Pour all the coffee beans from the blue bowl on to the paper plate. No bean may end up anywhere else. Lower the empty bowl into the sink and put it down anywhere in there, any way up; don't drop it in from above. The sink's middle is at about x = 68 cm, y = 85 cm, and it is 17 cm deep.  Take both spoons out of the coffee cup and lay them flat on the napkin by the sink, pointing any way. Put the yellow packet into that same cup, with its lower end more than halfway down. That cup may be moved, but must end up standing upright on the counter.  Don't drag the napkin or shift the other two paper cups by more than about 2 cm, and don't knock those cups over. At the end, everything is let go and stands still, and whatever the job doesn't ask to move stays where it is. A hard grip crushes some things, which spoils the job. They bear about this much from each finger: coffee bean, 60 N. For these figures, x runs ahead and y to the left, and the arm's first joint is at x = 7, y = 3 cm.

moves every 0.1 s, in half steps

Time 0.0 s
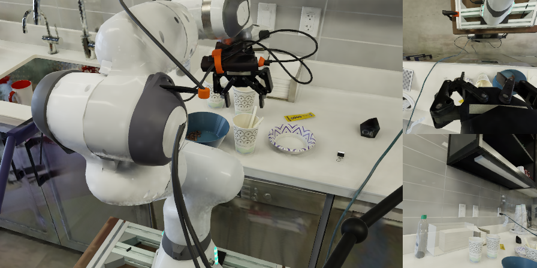C535 R525637469518598494408519533088e464571364

R504506511498494500460
R508512521498490498460
R512518532493476497460
R516520540491464496460
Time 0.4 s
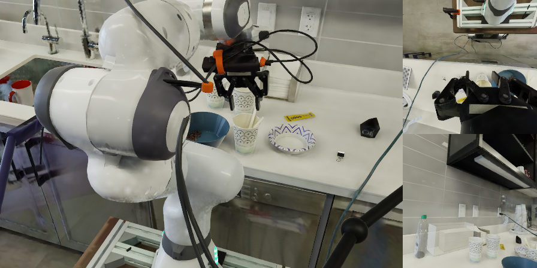C535 R526639471518598494406519528062e466570366

R520518539487454494469
R520514539486450492479
R520508541484448493488
R522504541484448493500
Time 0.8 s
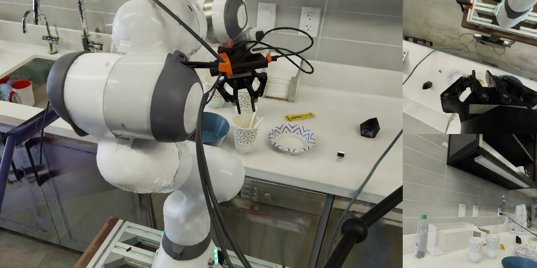C535 R527642476523597491403523504035e470566370

R522500543485448495500
R522500543483448495500
R522500543483448495500
R523500544483448495500
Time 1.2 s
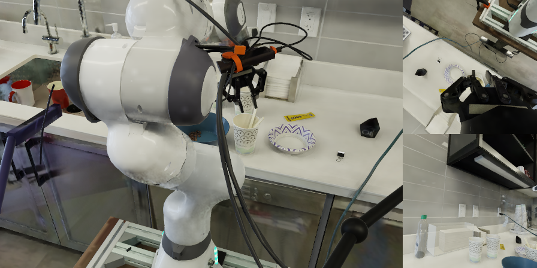C535 R529643480527596490405524481035e474563373

R523500544483448495500
R523500544481448496500
R523500544481448496500
R521502547479448496500
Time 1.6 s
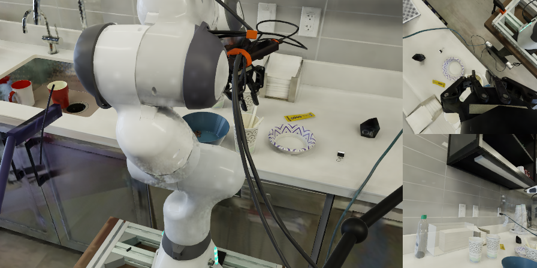C535 R531645485532594488415523453035e478560379

R521502547479448496500
R521504547479450496500
R523506544479450496500
R523506544479450498500
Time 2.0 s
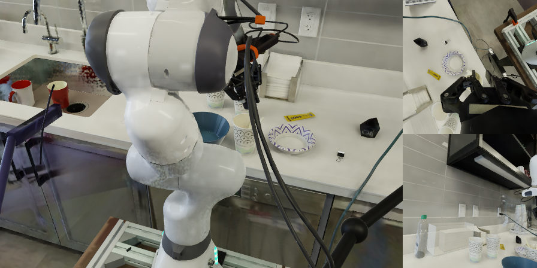C535 R532646490536592487427518434035e481557385

R521508543477450498500
R521510543477450498500
R521514543477450496500
R520516541477450496500
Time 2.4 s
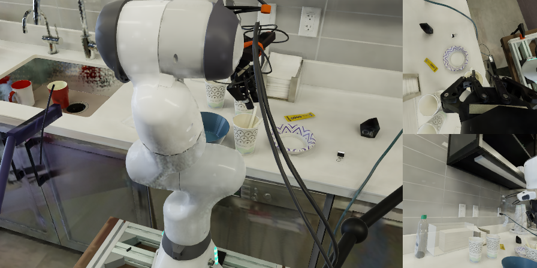C535 R534649494540590485448509415035e484555391

R519522533481460498500
R519522527485472499500
R518520521492480500500
R518516519494484499500
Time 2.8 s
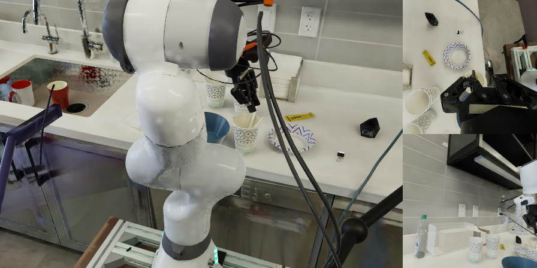C535 R536653497542589483459502409035e486554396

R516512517496486499500
R515512513498488498500
R513512514498490498500
R512512512498490498500
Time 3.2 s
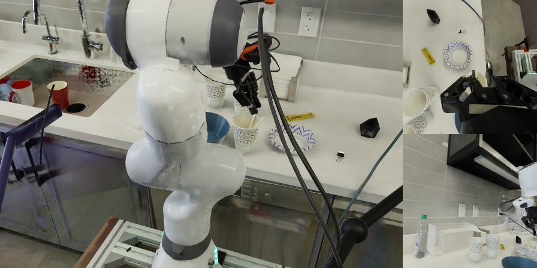C535 R537656498543588483464500407035e486554399

R510508510500492498500
R508504509500492500500
R508500509500494500500
R507498507
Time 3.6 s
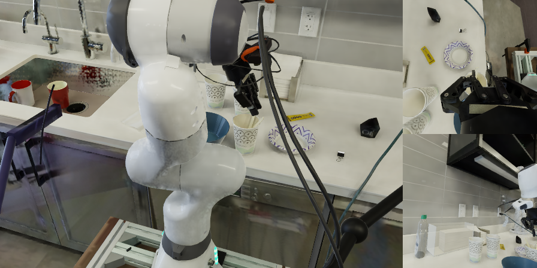C535 R538657498544588483465499406035e487554400

R505498507
R505498507
R505498507
R503498506
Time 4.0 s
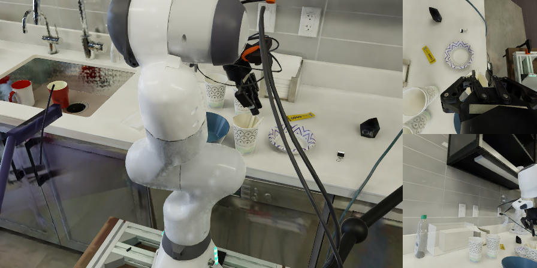C535 R538657498544588484467499406035e487554400

hold
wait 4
R504506499
R508514498
R511524496
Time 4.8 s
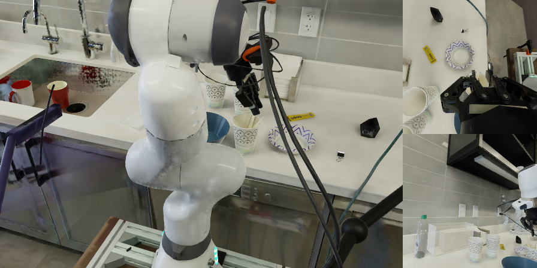C535 R539657499544588484467499406035e487554400

R513532493
R513534491
R508528490
R508524490
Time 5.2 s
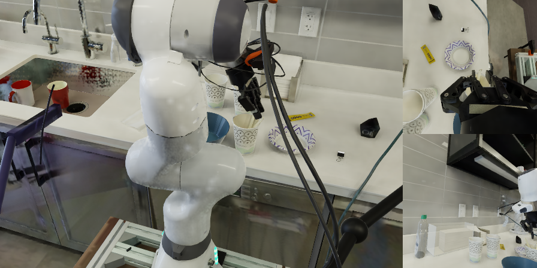C535 R540661499544588484468499405035e488553402

R508520490
R510522490
R510522488
R510524488
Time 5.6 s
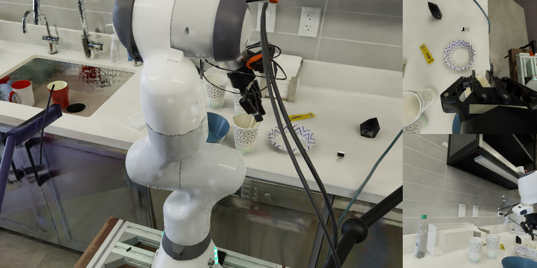C535 R541663499544588484469498405035e488553403

R508520488
R504514491
R502510491
R502506491504504497500
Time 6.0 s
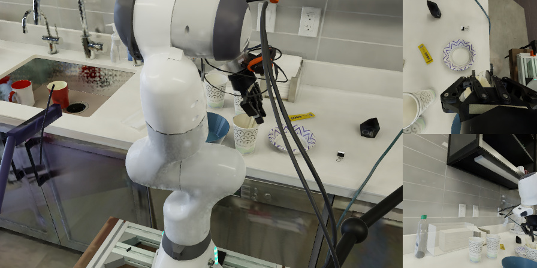C535 R542665498544588484469498405035e489553404

R502506491504504497500
R502506491504504497500
R500504492
R499500494
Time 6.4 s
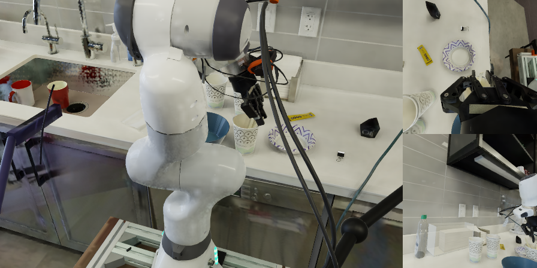C535 R543666498544588484468499405035e488553404

R497498496
R498496498
R498494498
R498496498
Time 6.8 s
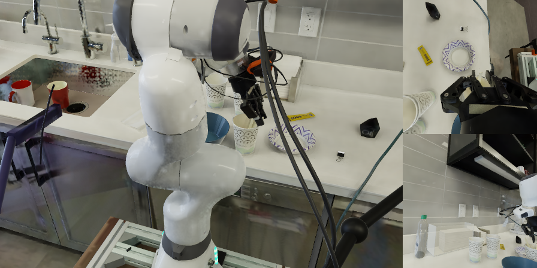C535 R542666498545588484467500406035e488553404

hold
hold
hold
hold
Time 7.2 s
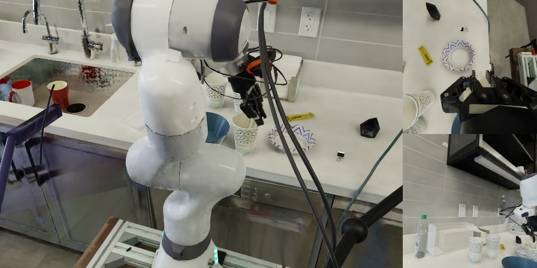C535 R542665497545588485467500405035e488553403

hold
hold
R502500500498500500464
R502500500498500500464
R502500500498500500467
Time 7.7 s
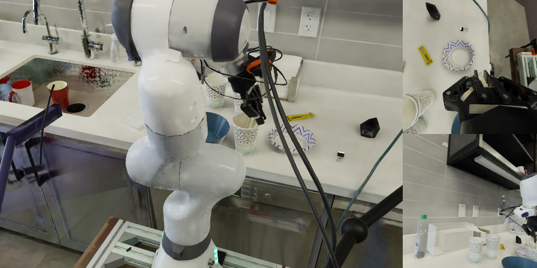C535 R542665497545588485467500406019e488553403

R502500500498500500477
R500500500498500500486
R500500500498500500491
R500500500498500500491
R500500500498500500491
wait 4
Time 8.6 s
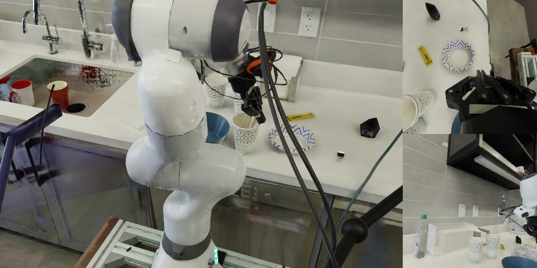C535 R542665497545588485467500406009e488553403

R500480502
R500462502
R499416504
R495378505
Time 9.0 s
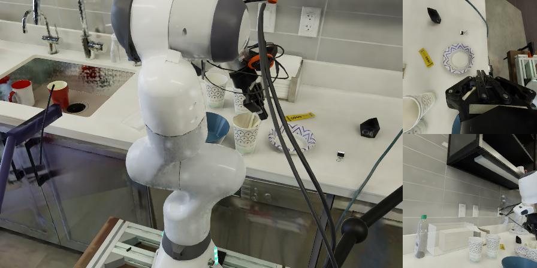C535 R544660497546587482467498406009e487553402

R485348507507502503491
R477332508509502504491
R450348524515506505491
R424368539518510507491
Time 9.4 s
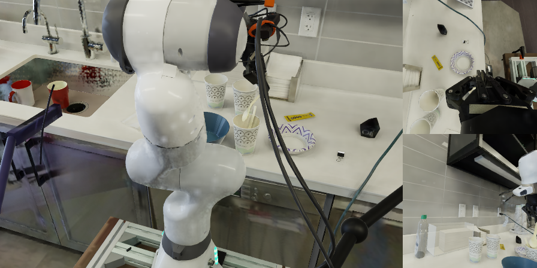C535 R542637499546588485465502406009e486554395

R408414550520514506491
R403450557520516506491
R405476559519518504491
R428492547513516506491
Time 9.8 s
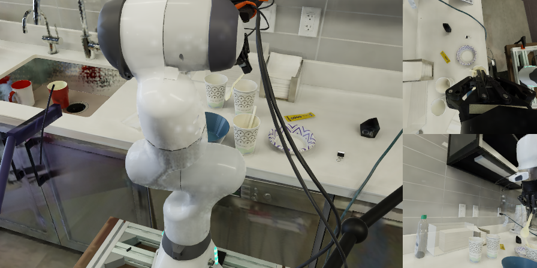C535 R529627506544589490460510409009e484555395

R429504544515518505491
R423512545518522507491
R414516549522524506491
R427514543520520506491
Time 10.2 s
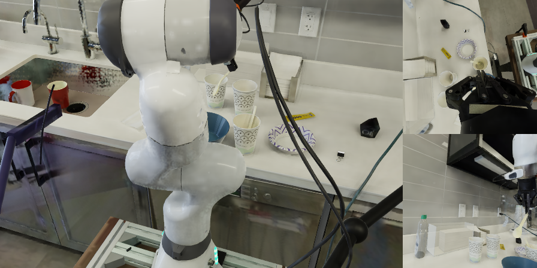C535 R518628511543590493452515413009e484554397

R425520545522520506491
R423526545526522507491
R413534547528526509491
R430530536524520508491
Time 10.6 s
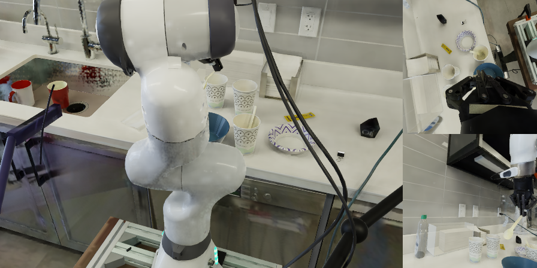C535 R508631517541591497444523420009e483554400

R427536532524522510491
R424542531529526511491
R422546529529528511491
R418552528531530510491
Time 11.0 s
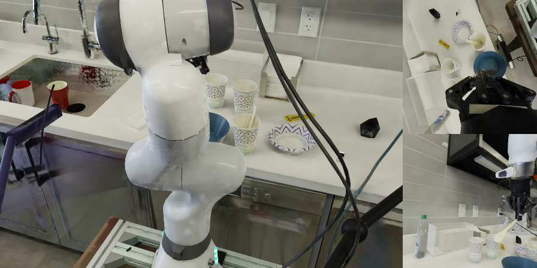C535 R498636521539592503435529430009e482554401

R414556527533532512491
R425548523529528513491
R425552523531530514491
R425552523534534516491
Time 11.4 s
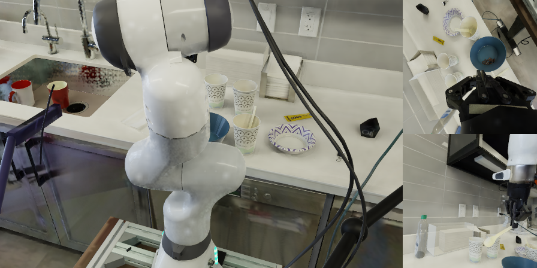C535 R489642524536593510427535441009e481554402

R438544518529530515491
R434550519530532517491
R431554522532534518491
R444544517525528515491
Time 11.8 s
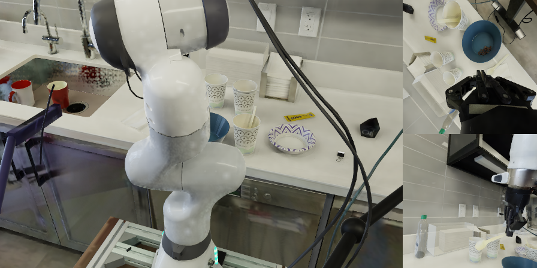C535 R478649528532593519416537460009e480554403

R444548515528530517491
R443550519532534518491
R437558522537538521491
R437564522537540523491
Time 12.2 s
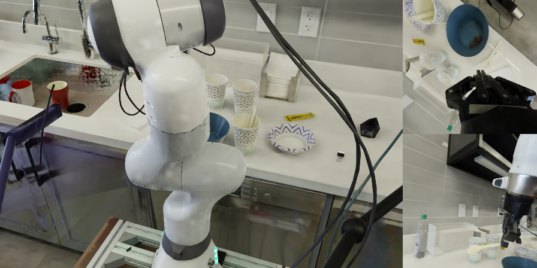C535 R469657531528592527408534478009e479554405

R441566522537542523491
R445564521536542526491
R447564522536542526491
R449562522536540528491
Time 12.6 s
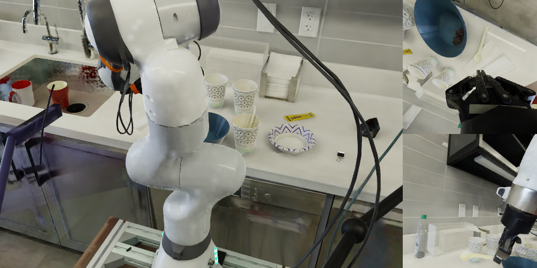C535 R460666534524590537403525502009e477554410

R449564520534540530491
R447564518535540532491
R443570519531536533491
R439572520526532532491
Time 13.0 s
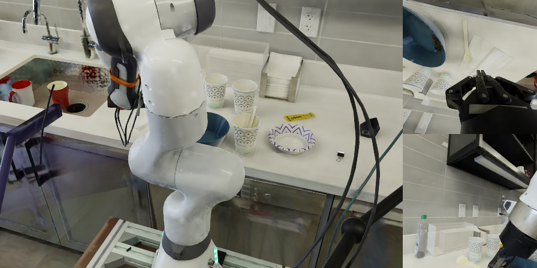C535 R453675536522585548403512523009e476554419

R441566520522528530491
R447562520515520526491
R455554519508512521491
R467550517505508515491
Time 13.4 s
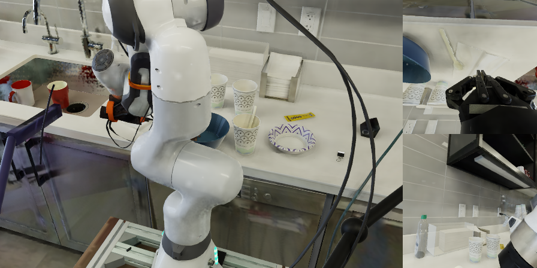C535 R447684538519582553405501532009e480556430

R474542513502506512491
R480536510502506510491
R481530506502504508491
R482524503501504506491
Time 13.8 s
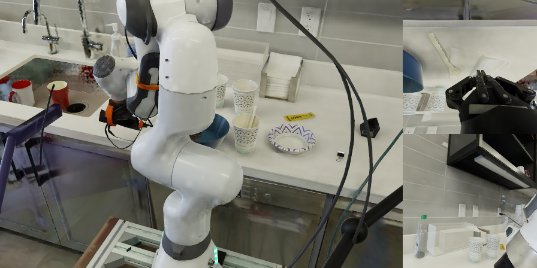C535 R446689540517583553406498534009e484558438

R482522501503504506491
R482520499
R482522499
R484516499
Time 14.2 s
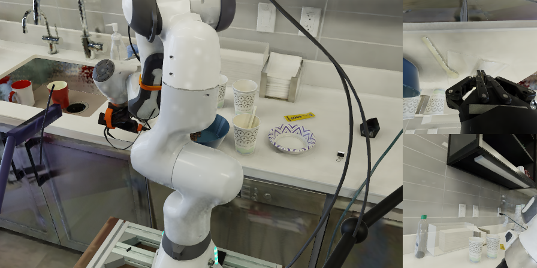C535 R445691540517582554406497535009e486559441

R485512499
R489506498
R491504498
R491502496
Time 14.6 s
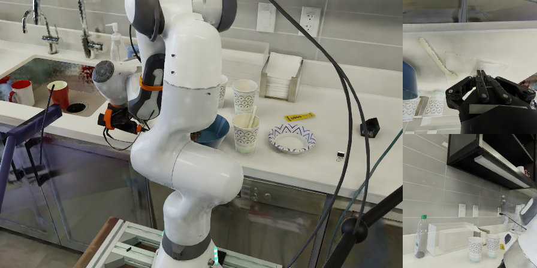C535 R444693540517583554407496535009e487560443

R493502495
R493502495
R497502496
hold
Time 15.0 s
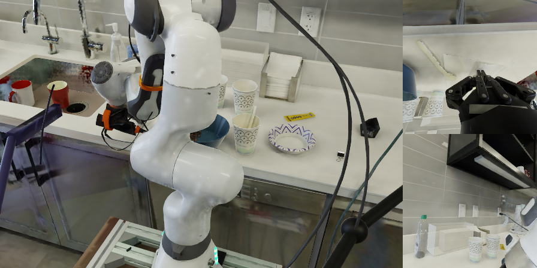C535 R442693540516582554407495535009e486560443

hold
hold
hold
hold
hold
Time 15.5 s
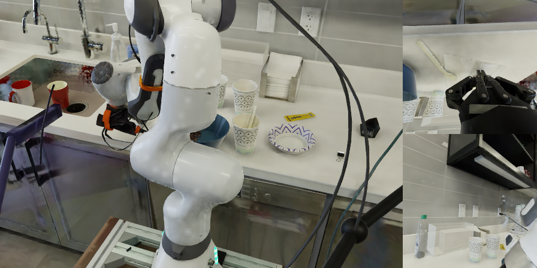C535 R443693540516582554407495536009e486560443

R500500498500500500527
R500498498500500500527
R502482498500500500526
R502464498500500500517
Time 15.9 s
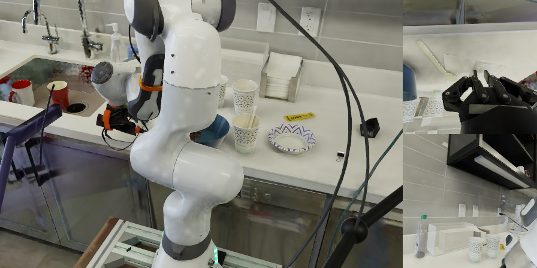C535 R443693540516582554407495536027e486560443

R523428492498500500509
R544394483
R578374473500500498500
R607366463503502493500
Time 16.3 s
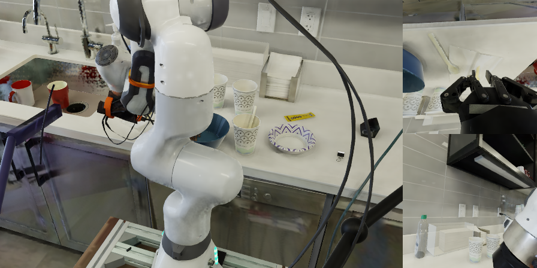C535 R446682539514586550407494537036e481556431

R591396466507502493500
R592398460507502493500
R593402454505502495500
R604400449499502496500
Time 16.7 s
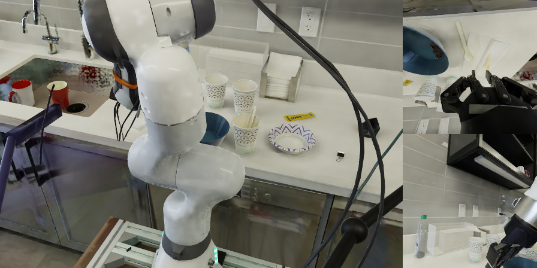C535 R460668536517585550408495539036e476554409

R614396445497502496500
R617398441495504497500
R616402437495504497500
R615410433496502499500
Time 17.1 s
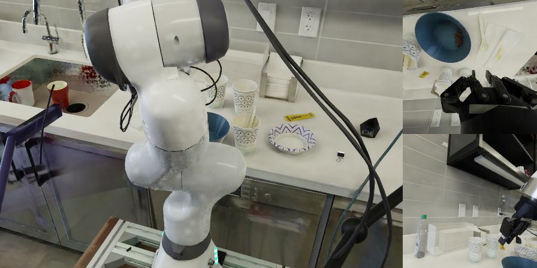C535 R475655531519585549409496542036e480555393

R615416431494502499500
R606434435494502499500
R595450441494500499500
R585464445494500501500
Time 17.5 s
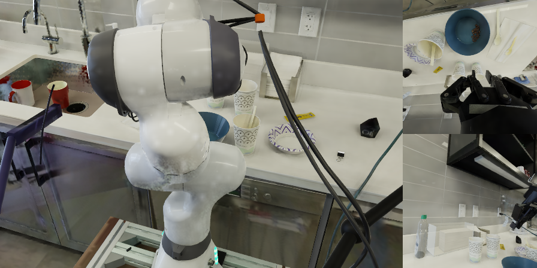C535 R494642523522586547411498546036e484560378

R555482459494498501500
R558492460494498501500
R566500461494498501500
R583502457494500501500
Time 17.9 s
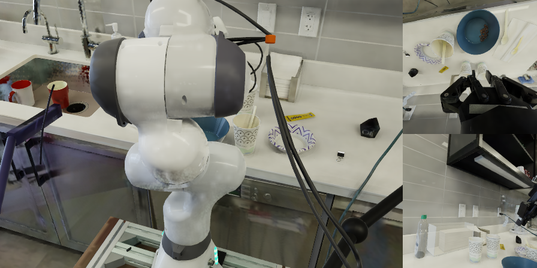C535 R504641519521586546411498546036e485562373

R568502464
R570508464494500499500
R572514464494500499500
R584520461493500497500
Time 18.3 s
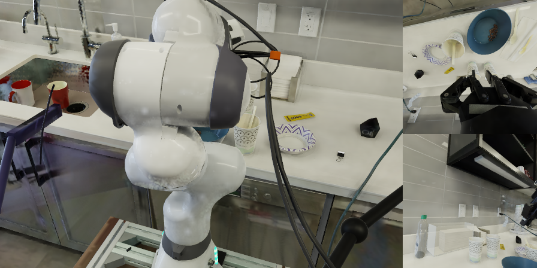C535 R512641515521587544412497548036e485563371

R567516469
R571518468
R574520470497498496500
R582522470
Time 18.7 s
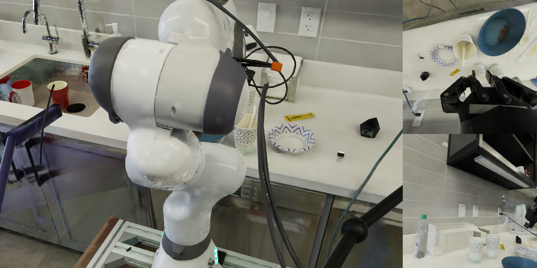C535 R524645510521589541413498549036e485564371

R571520476499498496500
R557526487
R542532496
R537536503
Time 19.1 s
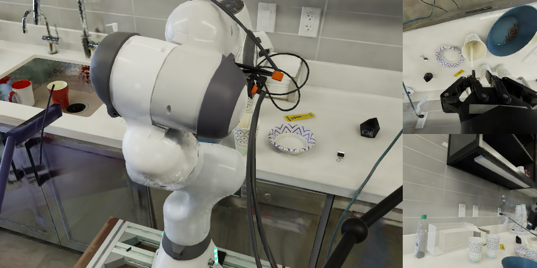C535 R530648508521588541413498550036e485563371

R533534504e511482535
R531530504e510484533
R529524505
R523520506
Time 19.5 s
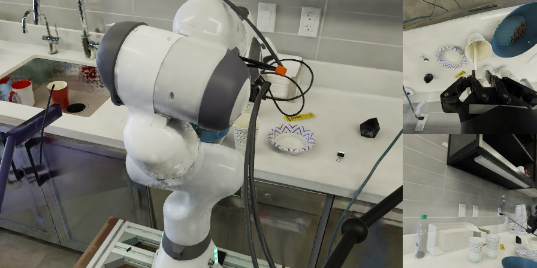C535 R534652508522588541413499550036e486561375

R520518506
R519518504
R519516504
R517512503
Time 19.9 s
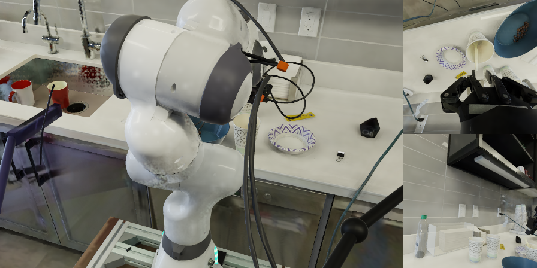C535 R535655509522589541413498550036e487560377

R515508501
R512504500
R512502500
R512500500
